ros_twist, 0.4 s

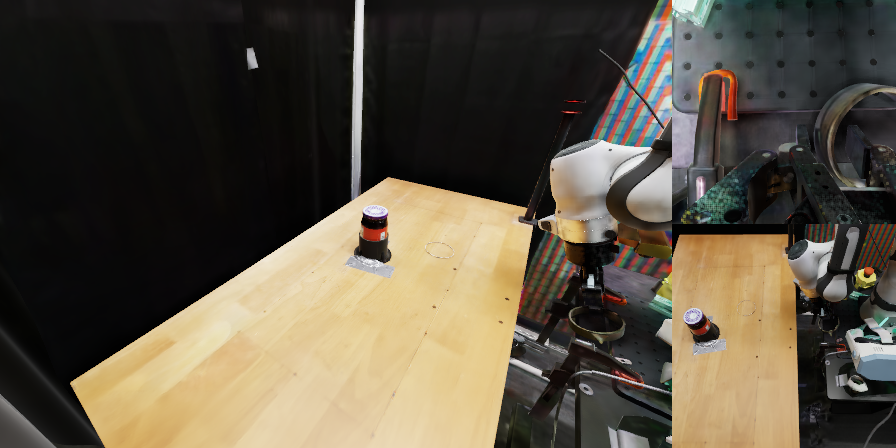R 185 -7 15, -41 0 -91, 0 100 0, 34. Camera 347 663 460, 55 -67 -50, -77 -64 0

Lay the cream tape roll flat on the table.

twist: {linear: {x: 0.001, y: 0.000, z: -0.003}, angular: {x: 0.00, y: 0.00, z: 0.00}}
gripper: {position: 0.000}
